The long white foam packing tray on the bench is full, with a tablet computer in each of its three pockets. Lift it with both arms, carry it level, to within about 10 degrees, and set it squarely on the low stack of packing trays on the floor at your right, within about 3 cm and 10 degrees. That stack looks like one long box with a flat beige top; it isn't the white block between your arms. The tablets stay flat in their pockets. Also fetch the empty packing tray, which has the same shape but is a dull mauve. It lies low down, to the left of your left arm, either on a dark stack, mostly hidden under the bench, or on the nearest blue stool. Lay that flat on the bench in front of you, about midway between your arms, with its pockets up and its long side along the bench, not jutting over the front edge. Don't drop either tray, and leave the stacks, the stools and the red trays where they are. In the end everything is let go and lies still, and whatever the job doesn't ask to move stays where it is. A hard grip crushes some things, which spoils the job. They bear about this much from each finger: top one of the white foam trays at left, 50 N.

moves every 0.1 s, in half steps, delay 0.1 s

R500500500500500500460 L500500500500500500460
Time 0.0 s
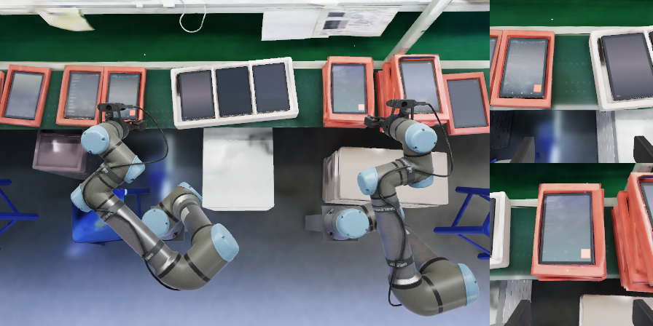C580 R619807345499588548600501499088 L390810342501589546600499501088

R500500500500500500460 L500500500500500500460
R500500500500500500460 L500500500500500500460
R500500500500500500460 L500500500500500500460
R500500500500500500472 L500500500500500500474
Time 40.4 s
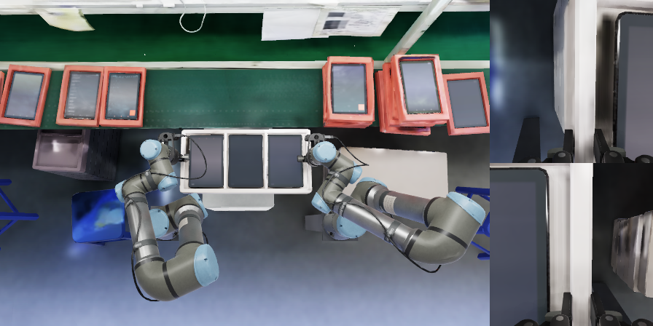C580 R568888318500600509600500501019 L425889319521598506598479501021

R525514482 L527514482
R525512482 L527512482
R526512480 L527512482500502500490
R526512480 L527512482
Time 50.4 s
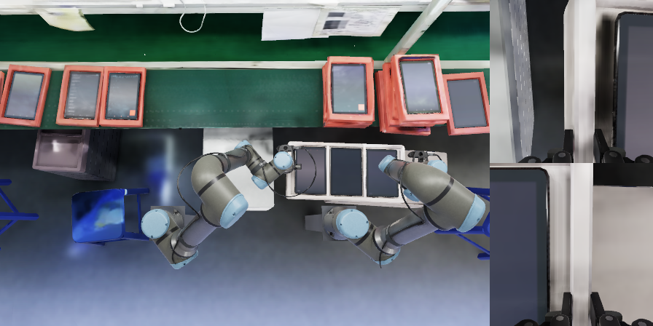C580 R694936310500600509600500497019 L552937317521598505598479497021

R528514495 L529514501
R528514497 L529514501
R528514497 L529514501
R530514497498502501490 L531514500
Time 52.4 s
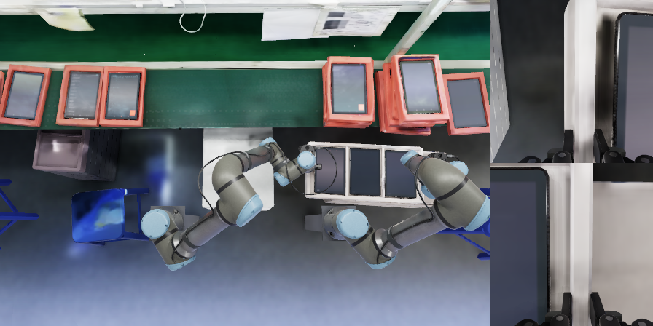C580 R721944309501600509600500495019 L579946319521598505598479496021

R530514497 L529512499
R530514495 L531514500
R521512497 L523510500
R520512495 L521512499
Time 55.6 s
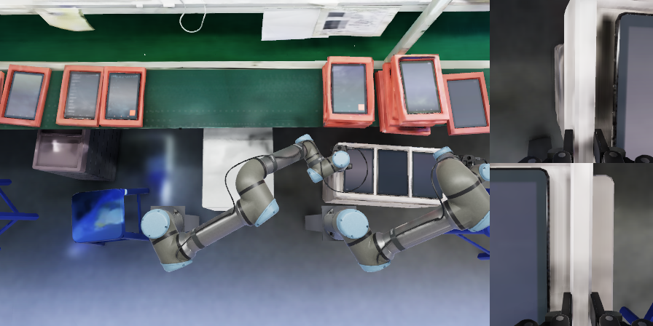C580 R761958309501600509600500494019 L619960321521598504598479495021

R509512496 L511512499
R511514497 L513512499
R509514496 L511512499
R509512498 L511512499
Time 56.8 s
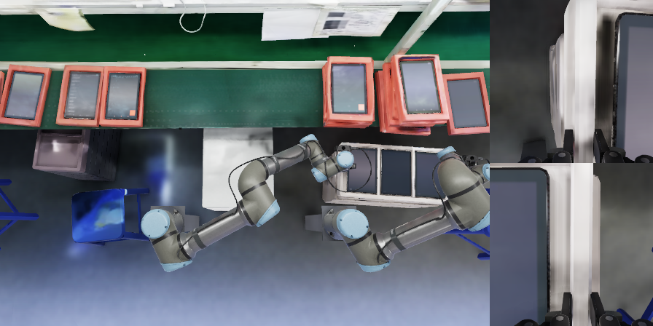C580 R766961310501600509600500494019 L624963322521598504598479495021

R501510496 L503508497
R503508497 L504506499
R501508496 L503506497
R503508497 L505506497
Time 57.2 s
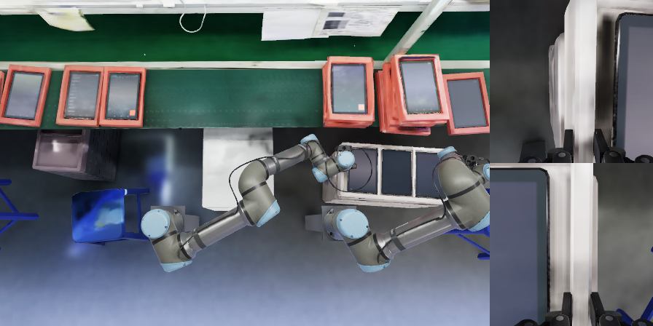C580 R767961310501600509600500494019 L625963322521598504598479495021

R503510497 L503508497
R503510497 L504508499
R501510496 L502508499
R503508497 L504506499
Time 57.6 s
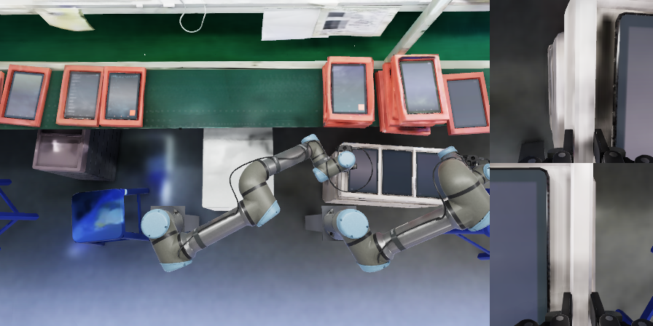C580 R768962310501600509600500494019 L626964322521598504598479495021

R501508496 L502506499
R501506496 L500504498
R497506495 L499504498
R497506495 L499504498
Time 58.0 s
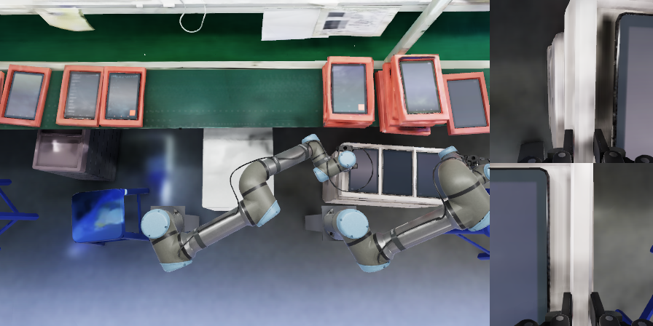C580 R769962310501600509600500494019 L626964322521598504598479495021

R499506496 L499504498
R499506496 L499504498
R499504498
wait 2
R500502500 L502502499
R502502499 L504502499
R504502499 L506500500
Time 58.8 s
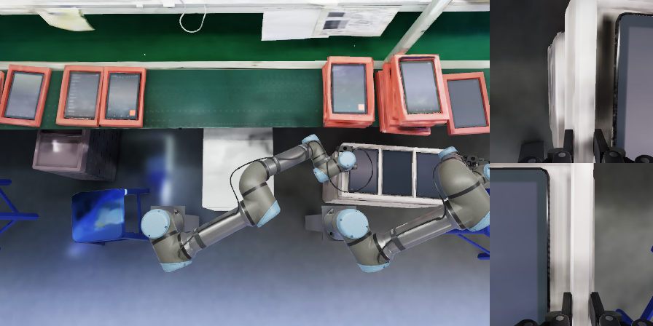C580 R768963309500600509600500494019 L626965322521598504598479495021

R506500500 L506498500
R506500500 L506498500
R506500500 L506498500
R506502500 L506500500
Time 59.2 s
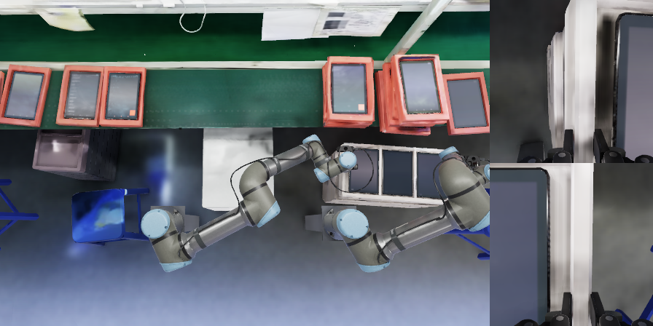C580 R769963309500600509600500494019 L627965322521598504598480495021

R506502500 L506500500
R507500498 L509500498
R507500498 L506498500
R506500500 L506498500
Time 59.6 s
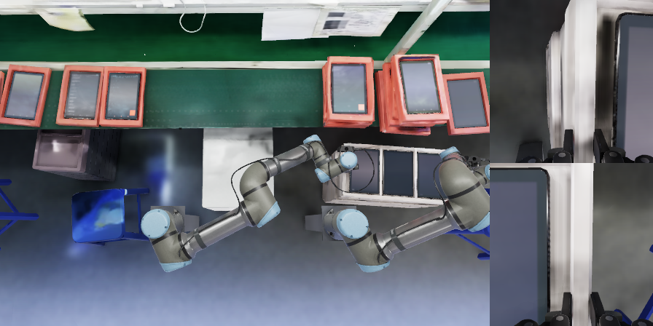C580 R770963309500600509600500494019 L628965321521598504598480495021

L504498499
R502500500 L504500501
R500502500 L502502500
R500504500 L502502500
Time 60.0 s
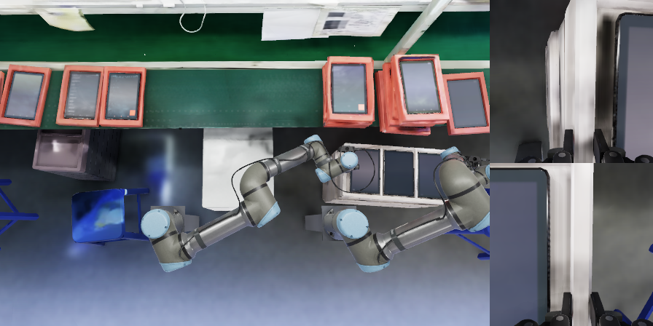C580 R771964309500600509600500494019 L629965321521598504598480495021

R500506500 L502502500
R500506500 L502502500
R500504500 L502502500
R500504500 L502502500
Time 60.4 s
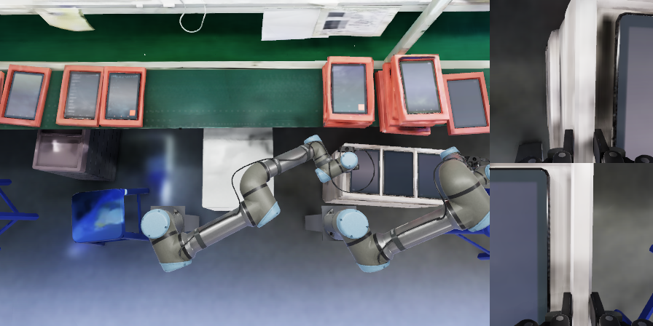C580 R771965309500600509600500494019 L629966321521598504598480495021

R500504500 L502502500
R500500500 L500500500
R500500500 L500500500
hold
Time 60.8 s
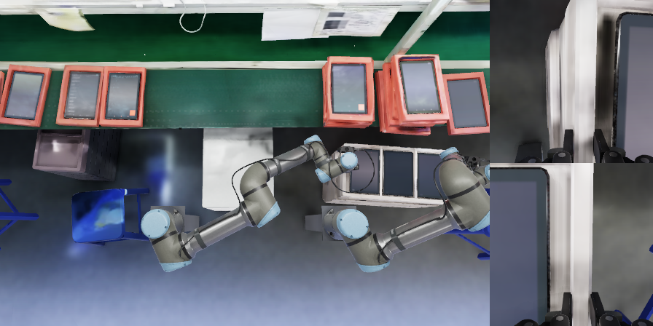C580 R771965309500600509600500494019 L629967321521598504598480495021

hold
hold
R500500500500500500514 L500500500500500500514
R500500500500500500508 L500500500500500500511
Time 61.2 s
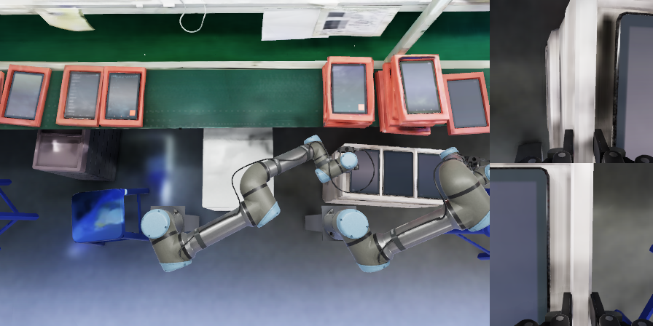C580 R771965309500600509600500494019 L629967321521598504598479495021

R500500500500500500508 L500500500500500500511
hold
hold
hold
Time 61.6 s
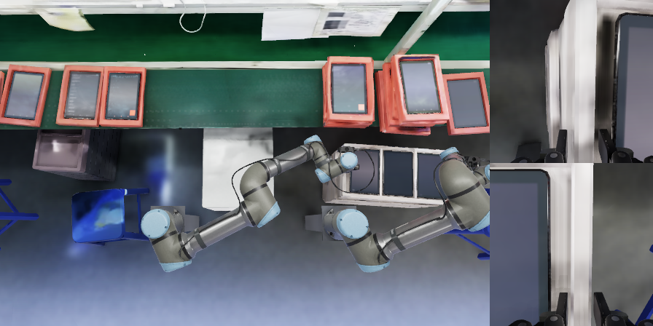C580 R771965309500600509600500494026 L629967321521598504598479495032

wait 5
R500480498 L494480499
R501462496 L490458498
R496430493 L470420497500496500500
R490416491 L453398499500494500500
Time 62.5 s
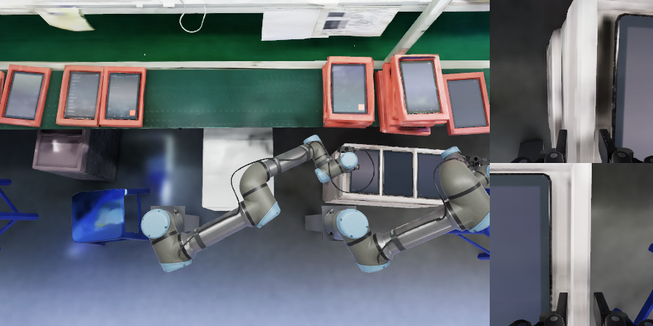C580 R771961309500600509600500494026 L627962321520598504598480495032

R482410491 L425394496500488500500
R479416493 L416400498502486500500
R475420492 L404410495502484500500
R475420494 L404408497502484500500
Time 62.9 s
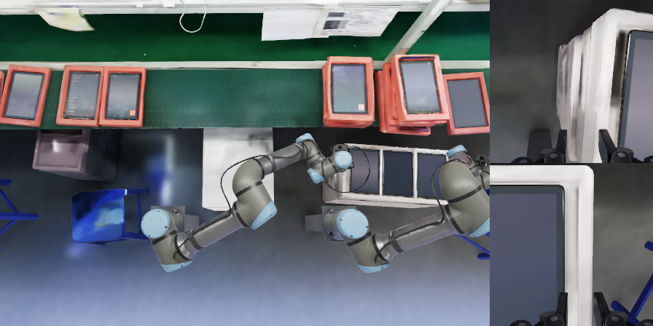C580 R767944307500600509600500494026 L612943319519598506598481503032

R475422492 L404410497502484500500
R477422494 L404408497501484502500
R477422494 L406408497502484500500
R477420494 L404408497500484500500
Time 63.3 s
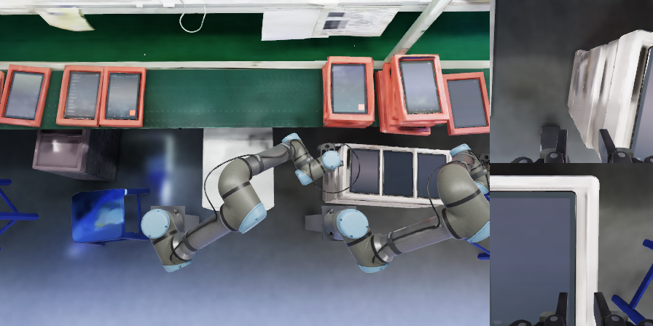C580 R764931305500600509600500494026 L596929318518598508598481511032

R475420492 L404408497502484500500
R475420492 L404408495501484502500
R475422494 L404410495501484502500
R477422494 L404410495500484500500
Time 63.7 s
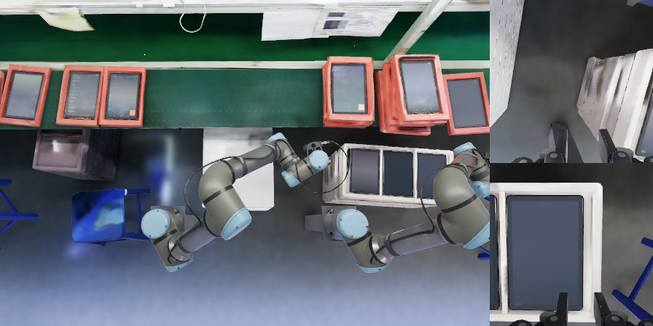C580 R759917304500600509600500494026 L579912317516598511596482521032

R477422494 L404410497500484500500
R475422494 L403410494502484500500
R475422494 L402410496501484502500
R475422492 L403410494502484500500
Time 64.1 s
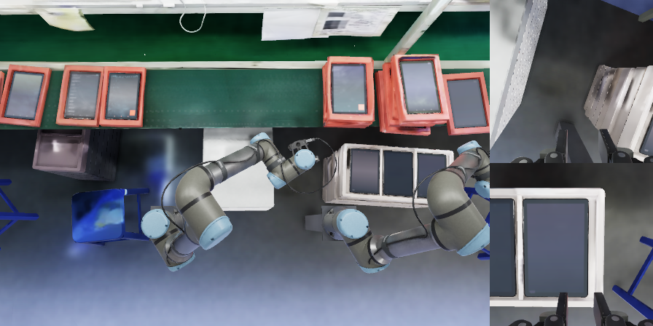C580 R755903303500600509600500494026 L561896316514598512594483530032

R477422492 L406410497502484500500
R475422492 L406412495502486500500
R481438495 L425430496500488502500
R486452497 L441446496500490500500
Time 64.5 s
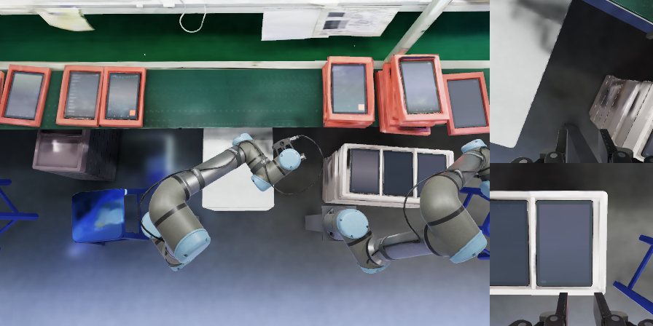C580 R751889301500600509600500494026 L544880315512598515591483539032

R494478500 L471474499
R498488501 L487488501
hold
hold
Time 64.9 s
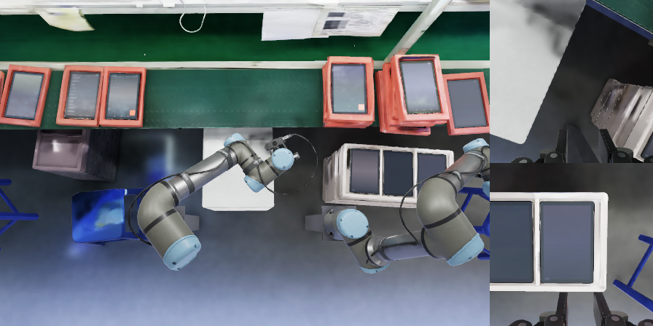C580 R750885301500600509600500494026 L539875315512598515589483542032

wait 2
L499500506
L490500522
L480500549500496502500
L465500576500494502500
L451500599500490502500
L433500619498488501500
